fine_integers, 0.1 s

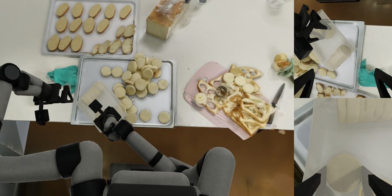R 336 210 21, 44 47 -76, 74 -67 2, 48. L 342 343 202, -1 -32 -95, 2 95 -32, 89. Camera -2 17 1204, 34 -1 -94, 1 -100 1
33573,21039,2122,-24887,-11088,-9230,4802,34220,34290,20226,-358,-30955,5010,8924

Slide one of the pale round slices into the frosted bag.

33980,21022,1941,-24926,-11049,-9343,4952,34233,34264,20199,-381,-30958,5030,8922
